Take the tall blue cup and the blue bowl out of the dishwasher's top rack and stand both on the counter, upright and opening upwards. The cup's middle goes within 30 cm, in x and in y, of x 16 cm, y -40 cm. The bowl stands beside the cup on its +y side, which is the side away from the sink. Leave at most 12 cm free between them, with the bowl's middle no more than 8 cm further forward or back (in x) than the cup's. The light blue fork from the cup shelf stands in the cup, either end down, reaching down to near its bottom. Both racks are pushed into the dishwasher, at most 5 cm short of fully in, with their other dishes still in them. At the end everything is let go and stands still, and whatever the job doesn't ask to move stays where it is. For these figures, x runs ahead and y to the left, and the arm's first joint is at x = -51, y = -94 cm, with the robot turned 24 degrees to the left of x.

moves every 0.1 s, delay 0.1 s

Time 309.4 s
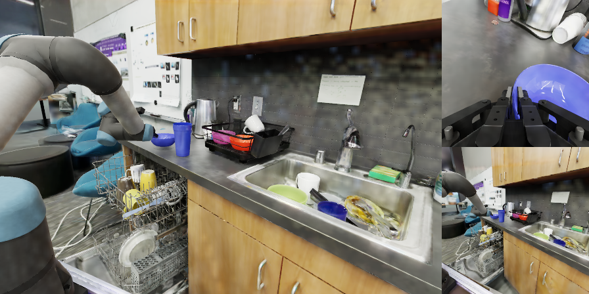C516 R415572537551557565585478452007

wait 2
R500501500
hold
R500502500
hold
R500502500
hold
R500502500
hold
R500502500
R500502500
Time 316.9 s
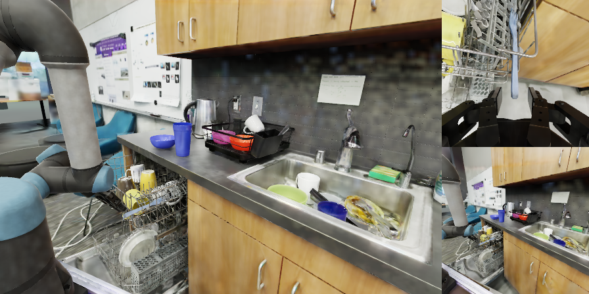C516 R414617430560577520569462438036

R504505502
R504505502
R505506503
R505506503
R505505503
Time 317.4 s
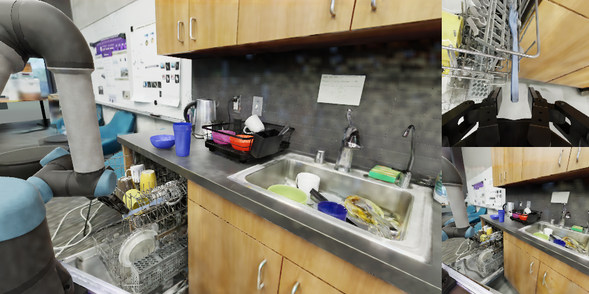C516 R415619431560577520569462438036

R504505502
R504505502
R503504502
R503504502
R503503502
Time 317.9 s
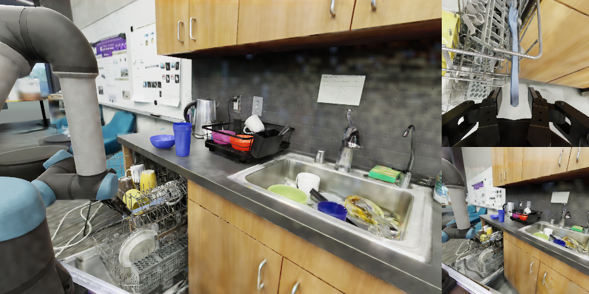C516 R417621431560577520569462438036

R503503502
R503502502
R502502502
R502502502
R502502502
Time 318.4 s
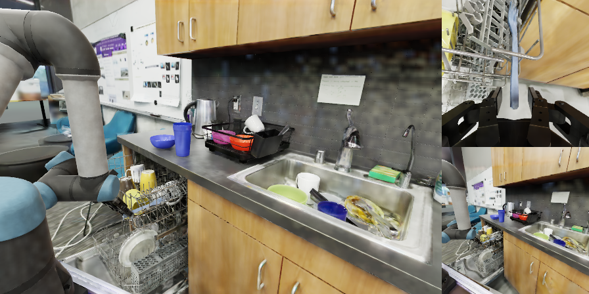C516 R418623431560577520569462438036

R502502502
R502503502
R502503502
R502503502
R502502502
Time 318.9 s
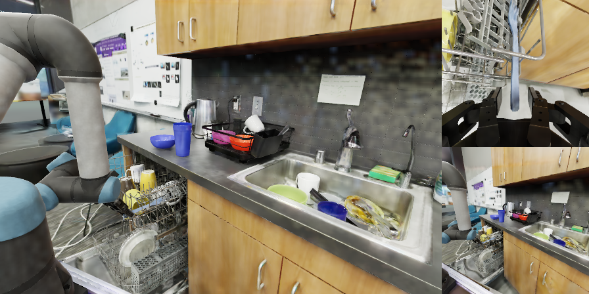C516 R419624432560577520569462438036

R502501502
R502501501500501501464
R502501501500501501464
R501501501500501500465
R501499502500500500481
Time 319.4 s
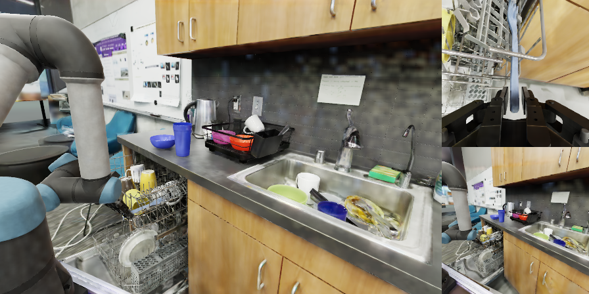C516 R419625432560578519569463438012

hold
hold
hold
hold
R494493495499500501497
R489485489497500503497
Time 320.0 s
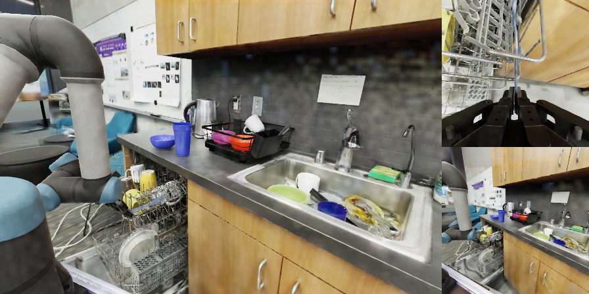C516 R419624432560578519569462438003

R482476481491500508497
R479472478487500512497
R477469475485500515497
R477469475485500515497
R478469475484500515497
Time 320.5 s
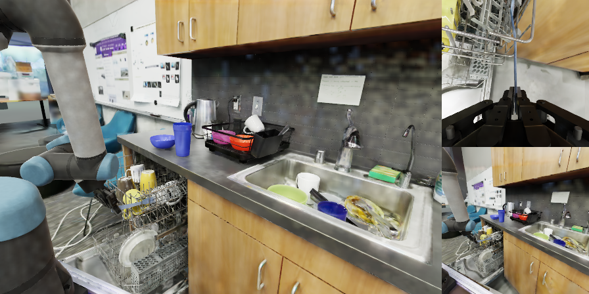C516 R411614423547588505575463444003

R478469476484500514497
R480471478484500515497
R481474480484500515497
R482474481483500516497
R481473480483500515497
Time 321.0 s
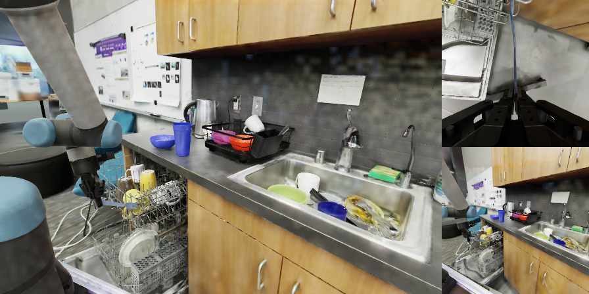C516 R402602412525595480583468454003

R482469481484500515497
R483467482485500514497
R489452489488500512497
R493441493491501509497
R501431503495505507497
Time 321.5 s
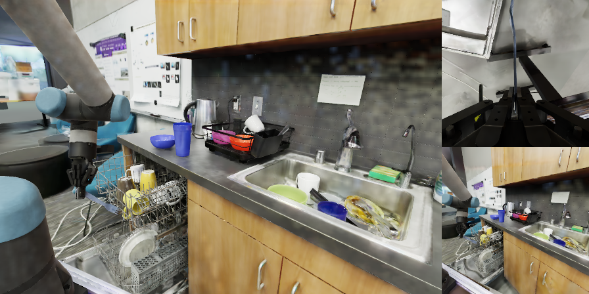C516 R394586404505590457589476460003

R506433507497510506497
R514438516499516507497
R518443520501520507497
R521447523502522507497
R521447523502522506497
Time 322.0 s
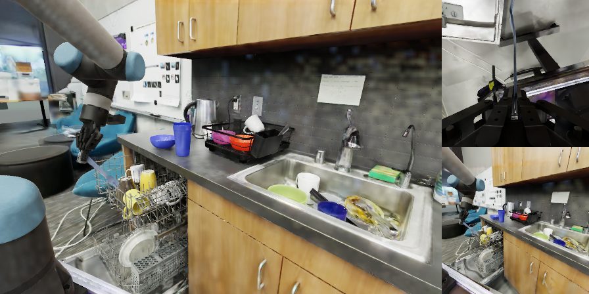C516 R399558409486588455581484444003

R521447523501522506497
R521447523501522506497
R521447523502523506497
R521448523502523506497
R521448523502523506497
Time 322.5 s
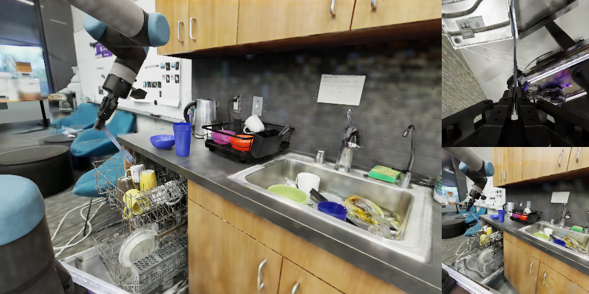C516 R408534419463586466558492419003

R521448523501522506497
R521448523501522506497
R522448523501522506497
R514467515501514504497
R507486507500506502497
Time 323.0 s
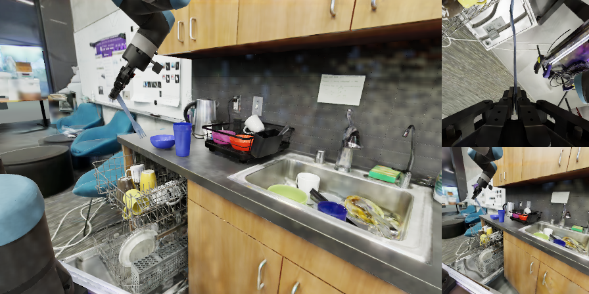C516 R417511429446583483528498404003

hold
hold
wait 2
R503500506500502500497
R509497523501508500497
R517494548501516501497
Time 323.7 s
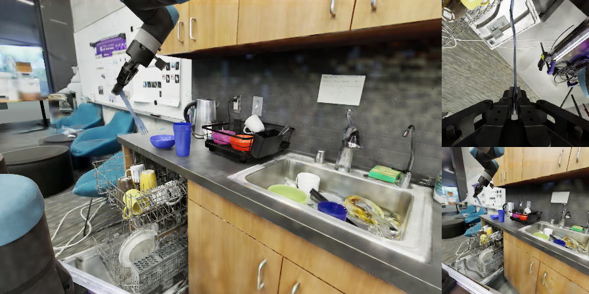C516 R418510432445582485524499403003

R526491573502523502497
R534490589502528504497
R540489599502531506497
R543490601501532508497
R544491598501530510497
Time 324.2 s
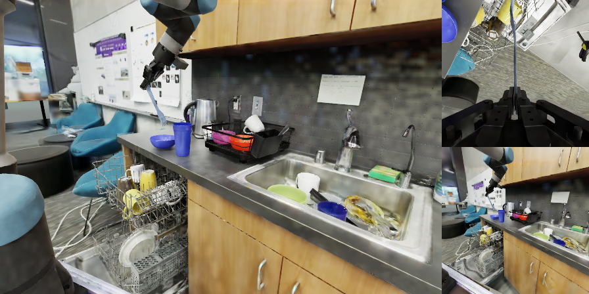C516 R431505467439579510485501401003

R542492588501527511497
R537493574501522511497
R529495556501517509497
R519498535501510506497
R509500515500505503497
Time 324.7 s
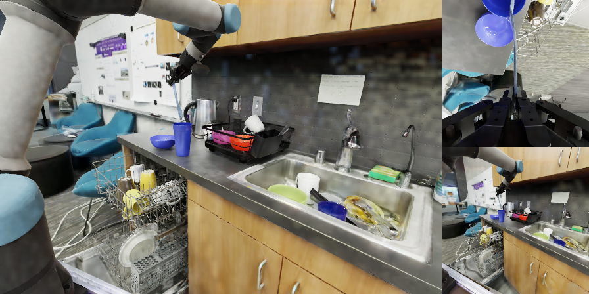C516 R447502501436569534451497413003

R503500504
hold
hold
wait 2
R501506500
R501512500
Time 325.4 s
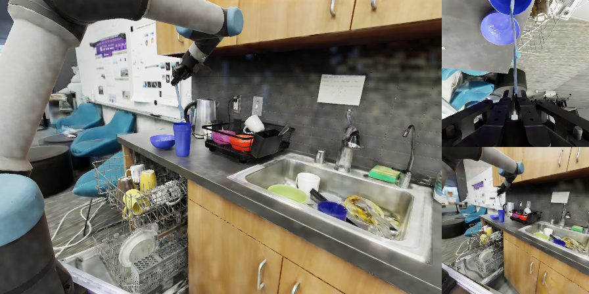C516 R448502503436568535449497414003

R500517500
R500517500
R500517500
R500517500
R500515500
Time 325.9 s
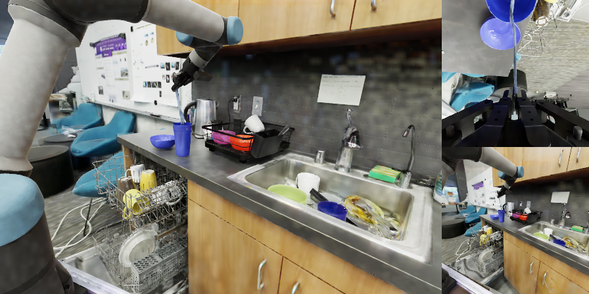C516 R448509503436568535449497414003

R500516499
R500516499
R500519499
R500518500
R500519500
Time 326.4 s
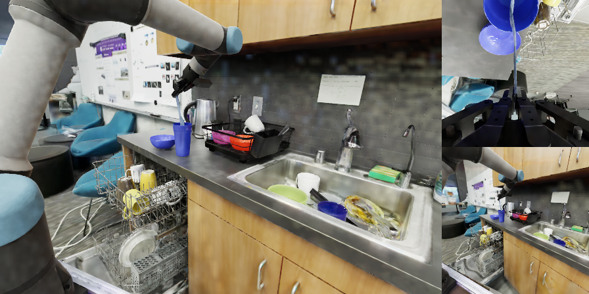C516 R448515503436568535449497414003

R500518500
R500516499
R500516499
R500517499
R500518500
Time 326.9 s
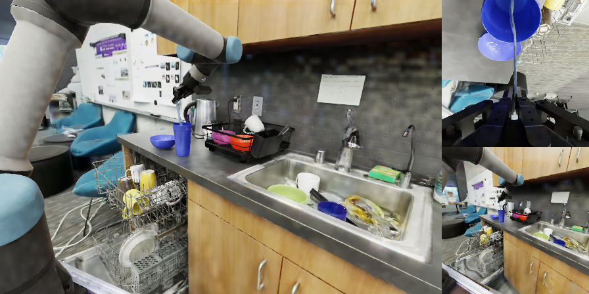C516 R448522503436568535449497414003

R500518500
R500518500
R500518499
R500516499
R500511499
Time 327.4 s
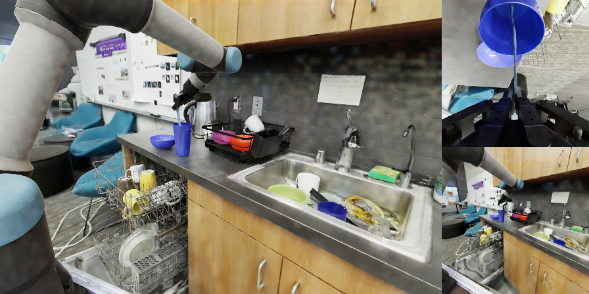C516 R448530503436568535449497414003

R500510500
R500510500
R500512500
R499511499
R499510499
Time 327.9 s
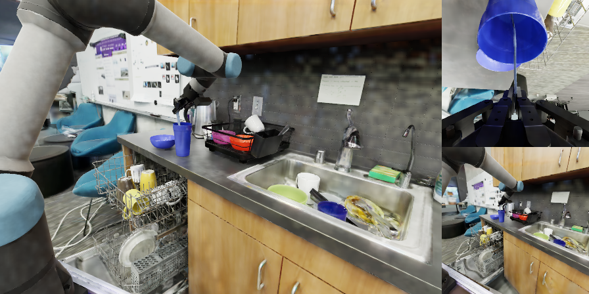C516 R449534503436568535449497414003

R499509499
R500508500
R500508500
R500507499
R499507499
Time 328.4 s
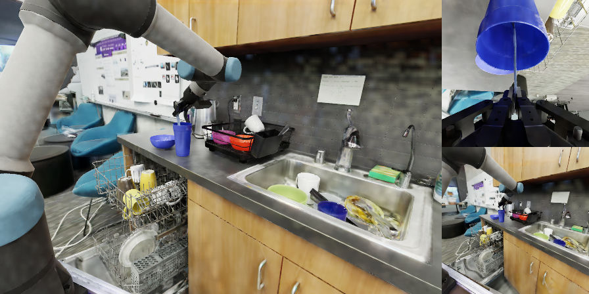C516 R449537503436568535449497414003

R499506499
R500506500
R499505499
R499505499
R499505499
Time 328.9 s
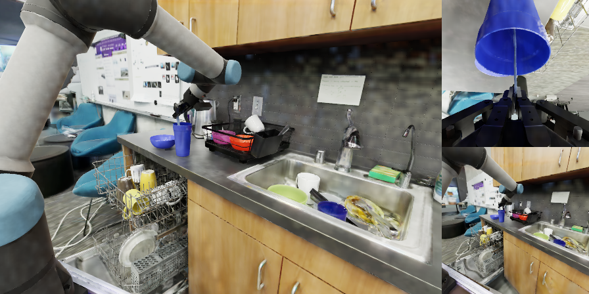C516 R449539503436568535449497414003

R500504500
R500504500
R499504499
R499504499
R499505499
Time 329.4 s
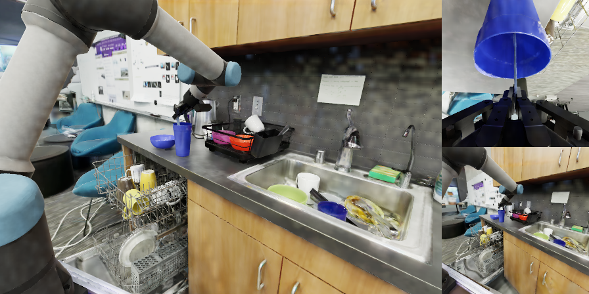C516 R449540503436568535449497414003

R500504500
R500504500
R500504500
R499503500
R499503499
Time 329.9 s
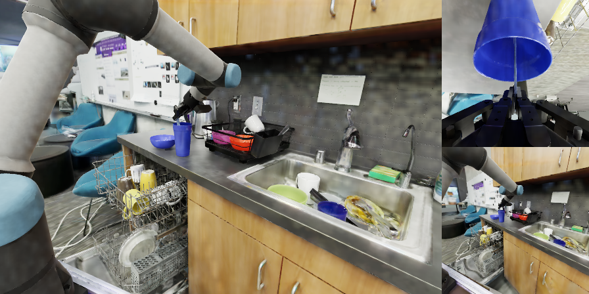C516 R449541503436568535449497414003

R499502499
hold
hold
hold
R500500500500500500519
R500499500500500500519
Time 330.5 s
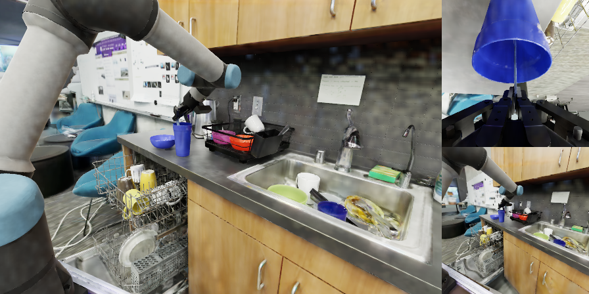C516 R449541503436568535449496414003

R501499499500500500519
R502498499500500500507
R510480494
R517461489
R507450483502503494482
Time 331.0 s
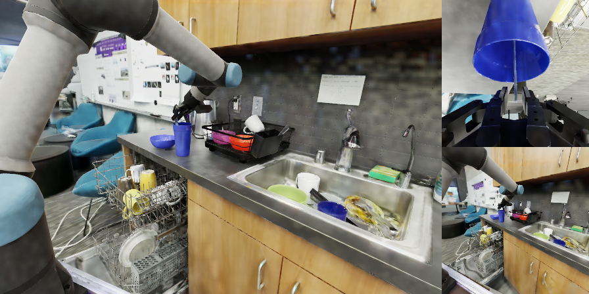C516 R450539502435568535449496414022

R490451481503506488482
R475457480504508483479
R472460481505508482494
R470465481505508482500
R470466481505508483500
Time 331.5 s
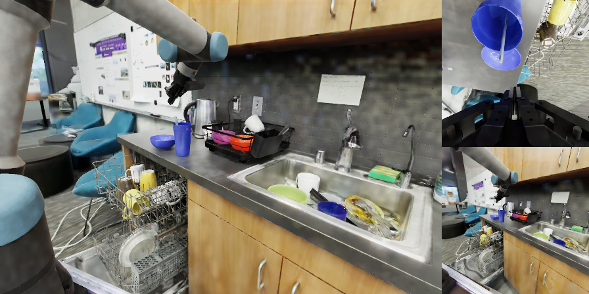C516 R445520494454577544442511419001

R470466481504509483500
R470466481504509483500
R470466481504509482499
R471466481504508483499
R480477488503505489499
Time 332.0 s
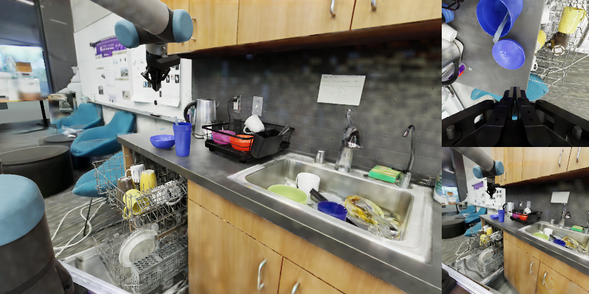C516 R432506486482583553437532429001

R491488494502502495499
R499497499
R499498499
R499498499
R499498499
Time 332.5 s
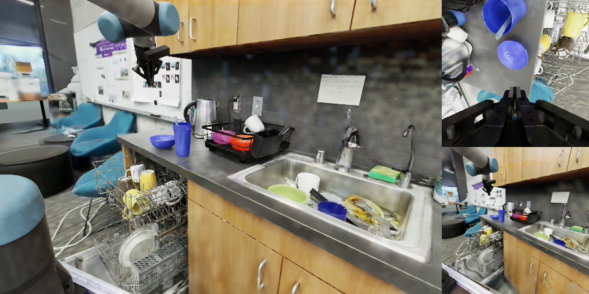C516 R429502483490583555438538432001

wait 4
R498504502
R495517508498501498499
R489537517496502496499
R482558525493504494499
R473576529493505492499
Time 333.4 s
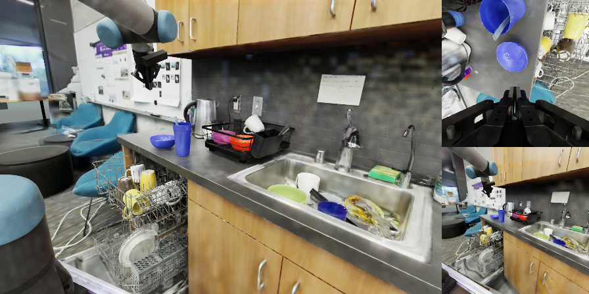C516 R426509487493584554438539432001

R463590529493506489499
R454602526494507486499
R445608520495508484499
R438612511497508483499
R433611499500507482499
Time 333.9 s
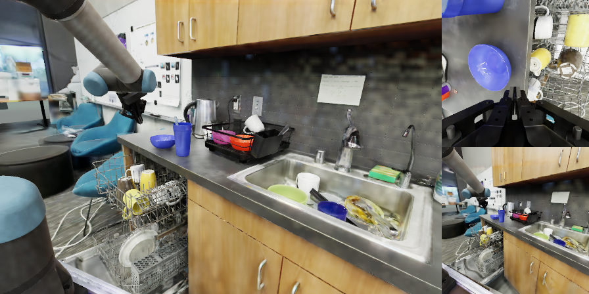C516 R407550498516587546439545435001

R431608487502507481499
R432600475505506481499
R436592464508505483499
R443581456510504484499
R451569452511503486499
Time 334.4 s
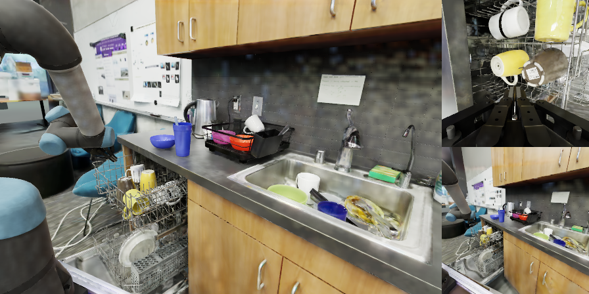C516 R377594489544575550449566445001

R459557452510502487499
R469545456509501490499
R479533465507501493499
R488521478505501496499
R495511489
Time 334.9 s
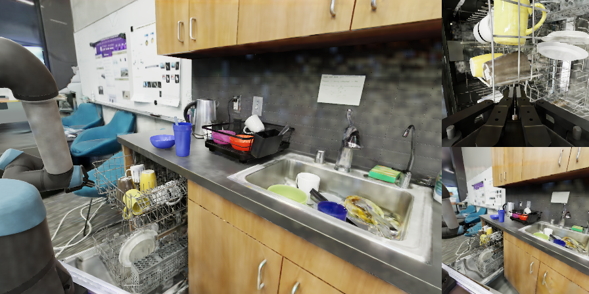C516 R362614471556558559459581458001

R499506496
R501504499
R501503500
R500503500
R500503500
R500502500
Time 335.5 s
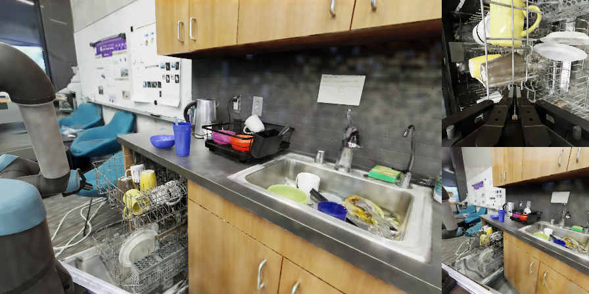C516 R361616469557557559460582459001

hold
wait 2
R503505502
R505510505
R507514507
R506514507
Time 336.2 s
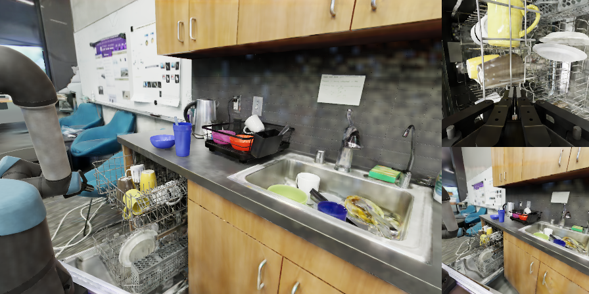C516 R362618470557557559460582459001

R507514506
R506514506
R506514507
R506514507
R507514507
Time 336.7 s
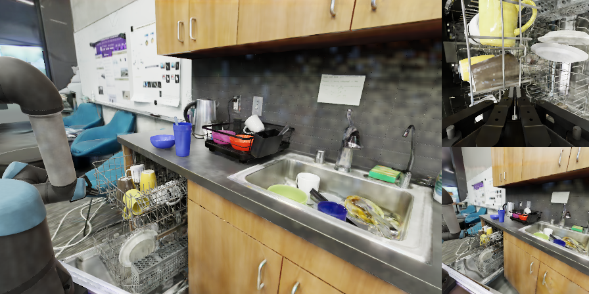C516 R364624473557557559460582459001

R507514507
R507514507
R507513507
R508508507
R508504508
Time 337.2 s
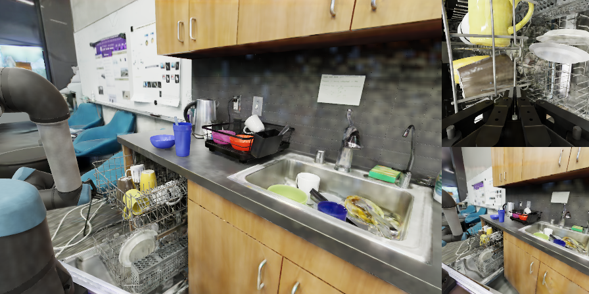C516 R367630476557557559460582459001

R507501507
R506500506
R505500505
R505500505
R504500504
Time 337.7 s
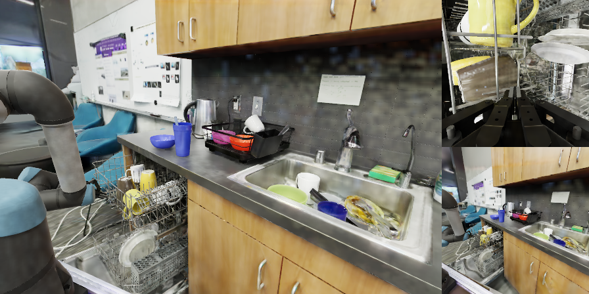C516 R370631478557557559460582459001

R505500504
R505500504
R505500505
R506500506
R507500507
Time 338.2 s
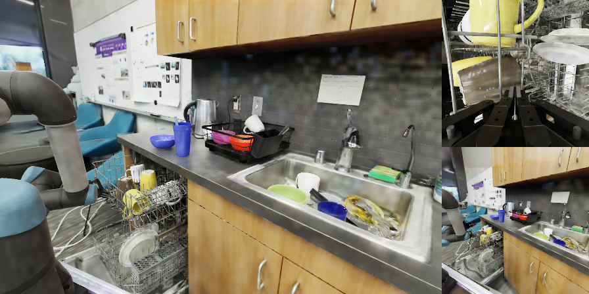C516 R372631480557557559460582459001

R510500510
R512500511
R513500513
R513500513
R513500513
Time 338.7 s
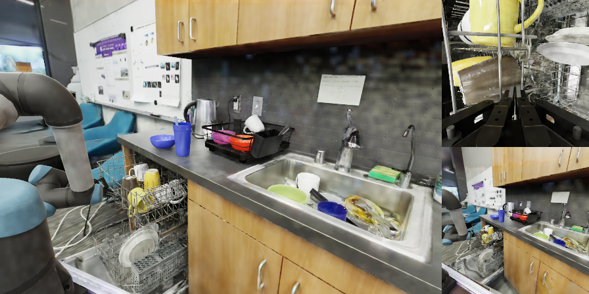C516 R376631484557557559460582459001

R513500512
R513500512
R513500512
R513500512
R513500512
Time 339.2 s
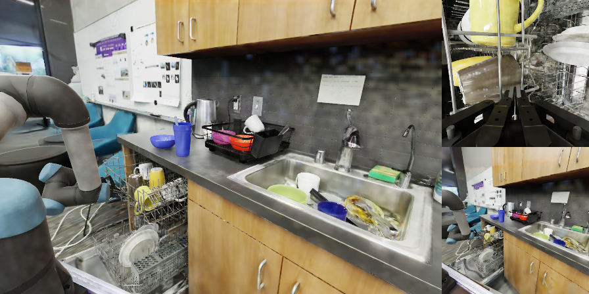C516 R381631490557557559460582459001

R513500512
R514500513
R513500513
R514500513
R513500512
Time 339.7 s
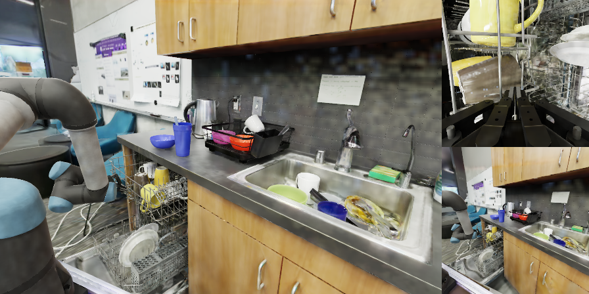C516 R386631495557557559460582459001

R513500512
R513500512
R513500512
R513500512
R513500512
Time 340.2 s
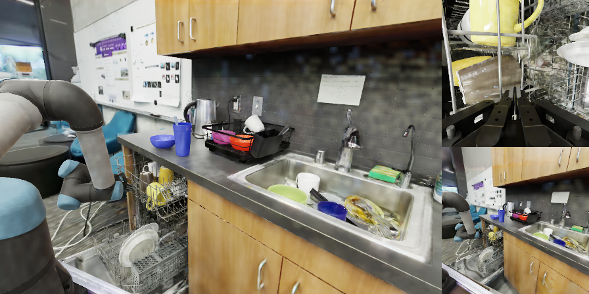C516 R391631500557557559460582459001

R514500512
R514500512
R514500512
R513500512
R513500512
